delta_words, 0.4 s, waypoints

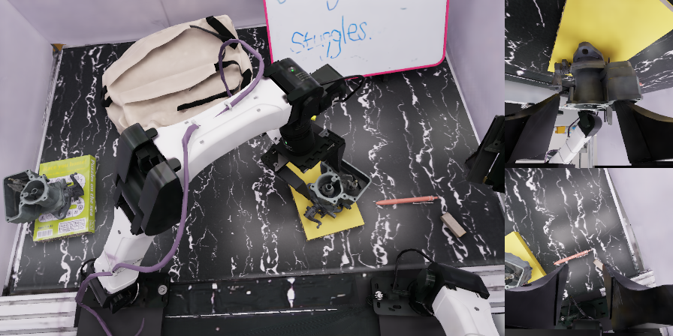R 348 494 188, 21 71 67, 96 -2 -29, 53. L 87 611 210, 20 95 -22, 74 0 67, 81. Camera 717, -7 93 36, 100 8 0

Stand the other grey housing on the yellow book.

R right 0 open 1 L left 7 up 46 away 25 tipnear 4 cw 1 tipright 10 open 1
